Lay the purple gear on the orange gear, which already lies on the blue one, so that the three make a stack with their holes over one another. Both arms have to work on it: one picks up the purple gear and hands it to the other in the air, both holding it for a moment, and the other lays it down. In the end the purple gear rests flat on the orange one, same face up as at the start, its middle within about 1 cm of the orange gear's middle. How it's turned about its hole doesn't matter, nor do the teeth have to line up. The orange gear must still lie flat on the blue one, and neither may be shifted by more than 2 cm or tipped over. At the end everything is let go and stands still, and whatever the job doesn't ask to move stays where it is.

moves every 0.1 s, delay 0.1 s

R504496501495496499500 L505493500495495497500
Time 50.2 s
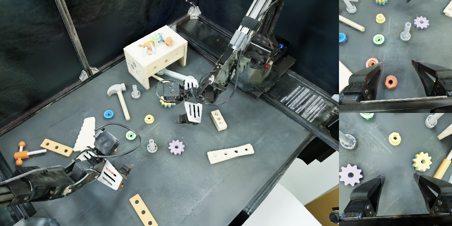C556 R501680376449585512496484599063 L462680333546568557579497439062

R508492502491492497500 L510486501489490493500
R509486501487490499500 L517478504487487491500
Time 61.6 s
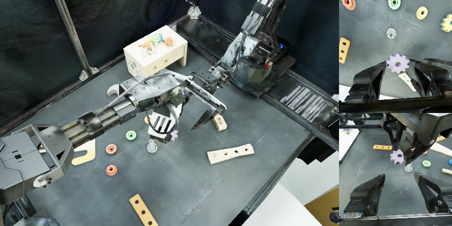C556 R506661353438541433427501568062 L495661345495600504534498594051

R500498499 L500498500
R500498499
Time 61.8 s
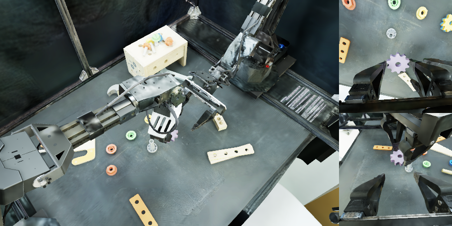C556 R506661353438541433427501568062 L495661345495600504534498594051

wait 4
R494496497500501500500 L500500500500508501490
R488493494 L499500499499516501490
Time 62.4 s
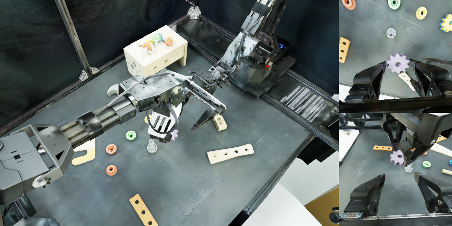C556 R505660353438540433427501568062 L495661345495600504536498593051

R484495489 L500500499499521501490
R483499487 L500499500499521501490
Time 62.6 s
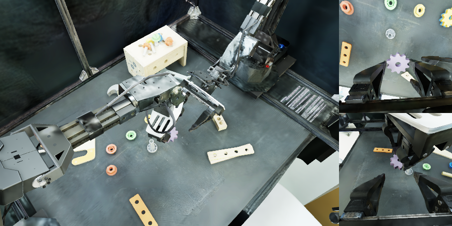C556 R503658350438540433427501568062 L495661345495600504548499588051

R488503491 L500500500500514501490
R489503492 L501500500500509500490
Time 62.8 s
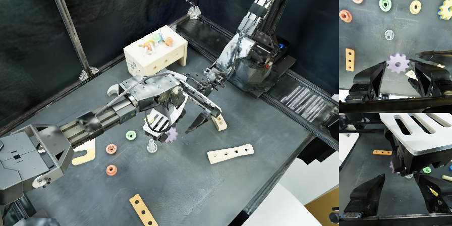C556 R501658349438540433427501568062 L495661345495600504555500583051

R490503492 L501500500500508500490
R490503492 L500501500500508501490
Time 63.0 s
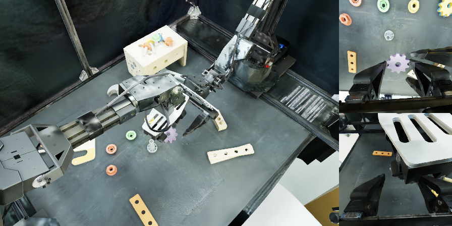C556 R499658347438540433427501568062 L495661345495600504559500581051

R491503494 L500500500500507500490
R492503495 L501500500500506500490
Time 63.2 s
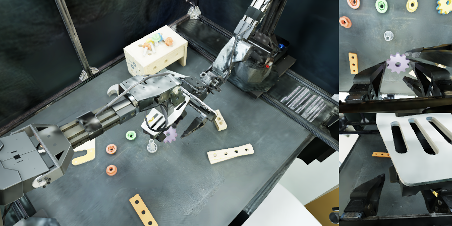C556 R498658345438540433427501568062 L495661345495600504563500578051

R493503496 L501500500500505500490
R493502496 L500500500500504500490
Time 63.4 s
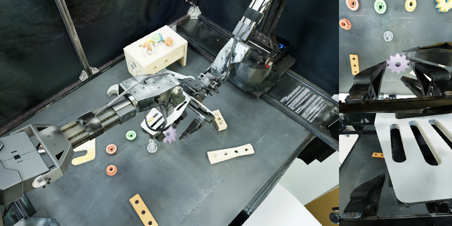C556 R497658344438540433427501568062 L495661344495600504565500576051

R493502496 L500501500500504501490
R494503497 L501500501500504500490
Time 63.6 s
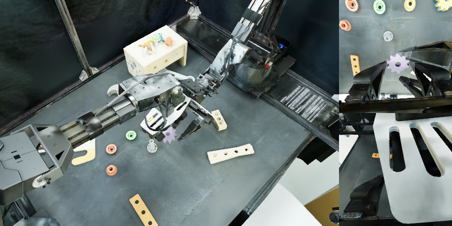C556 R496658343438540433427501568062 L495661344495600504567500575051

R496502499 L501500501500504500490
R497502500
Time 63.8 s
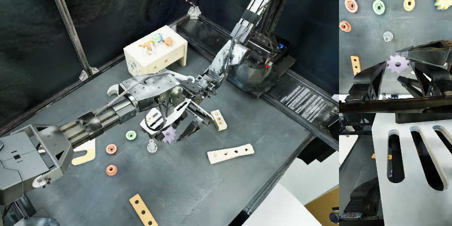C556 R495658342438540433427501568062 L495661344495600504568501573051

R498502501
R499503502
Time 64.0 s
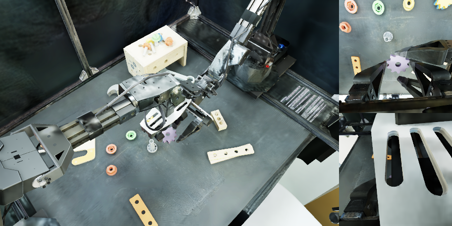C556 R495658342438540433427501568062 L494661344495600504569501573051

R498502502
R498502502
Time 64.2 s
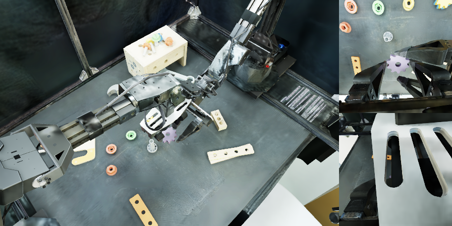C556 R495658342438540433427501568062 L495661344495600504569501572051

R499502501
hold
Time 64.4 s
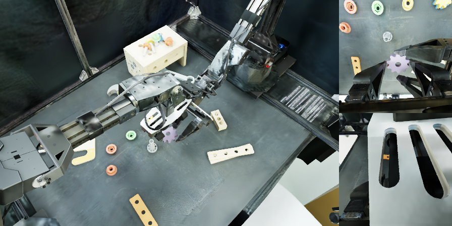C556 R495659342438540433427501568062 L495660345495600504569500572051

hold
hold
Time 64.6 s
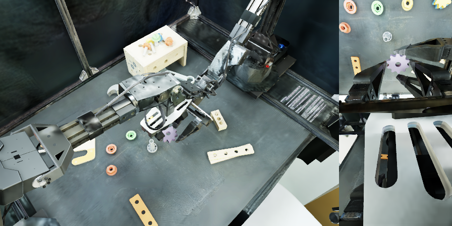C556 R495659343438540433427501569062 L495660345496600504569500572051

hold
hold
L499502499
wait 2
R500499500500500501460
R500499500500500501460
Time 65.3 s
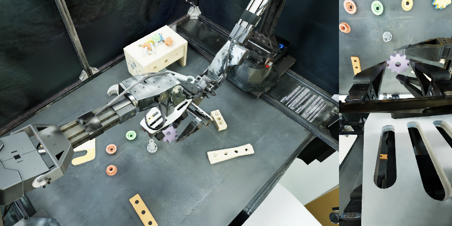C556 R494659343438540433427501569058 L495660345496600504569500572051

R501500500500500500460
R501500500500500500460
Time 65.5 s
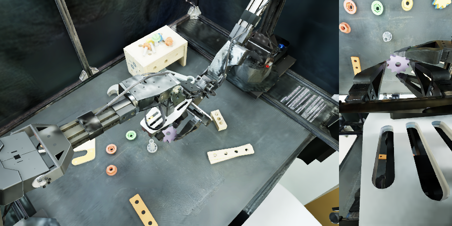C556 R494659343437540433428501569053 L495660345496600504569500572051

R500500500500500500460
hold
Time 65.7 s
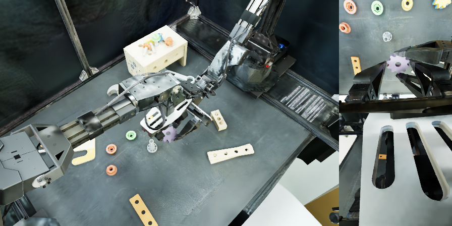C556 R494659343437540433428501569053 L495660345496600504569500572051

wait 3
L500501500500500501514
L500501500500500500513
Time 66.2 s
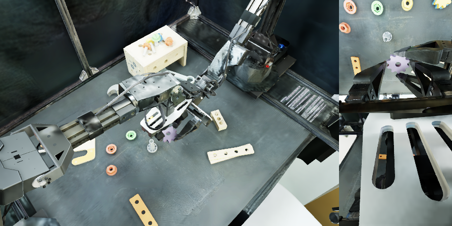C556 R494659343437540433428501569053 L495660345496600504569500572051

L500501500500500500511
hold
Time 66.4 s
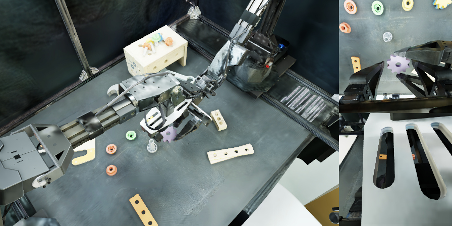C556 R494659343437540433428501569053 L494661344495600504569501572062

hold
hold
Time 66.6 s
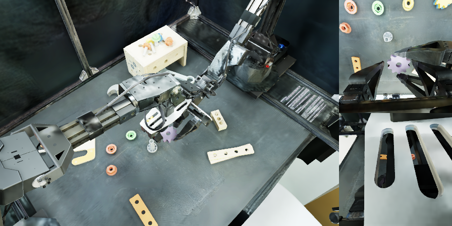C556 R494659343437540433428501569053 L494661344495600504569501572062

hold
R501499501494500506490
R502498501489500511490
R503502502485500514490
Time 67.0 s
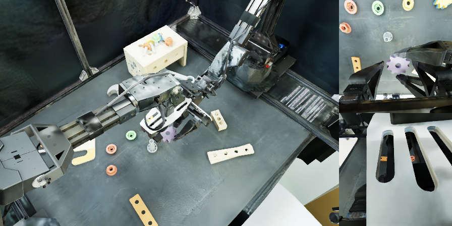C556 R494658342435534432428501569053 L494661344495600504569501572062

R503506503485500515490
R506512504490500510490
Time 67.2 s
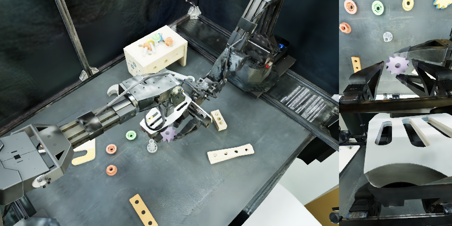C556 R494658343433522429428501569053 L495661345495600504569501572062

R508516506496500504490
R512515517502507497490
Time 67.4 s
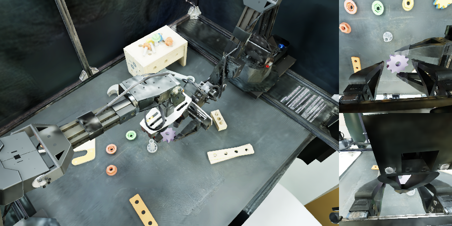C556 R494660343431513428428501569053 L495661345495600504569501572062

R517513527506513492490
R516510535507515490490
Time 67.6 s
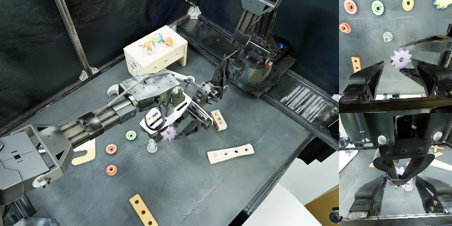C556 R495662347428516432432501573053 L495661345495600504569501572062

R511507540506516490490
R506506534504513492490
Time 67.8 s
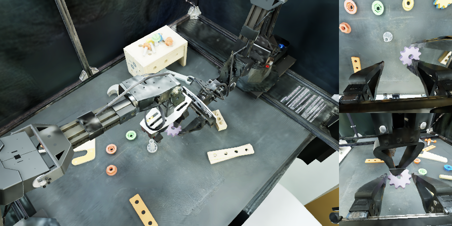C556 R498664354422524442441502581053 L495661345495600504569501572062

R502506534504511493490
R500506537505510493490
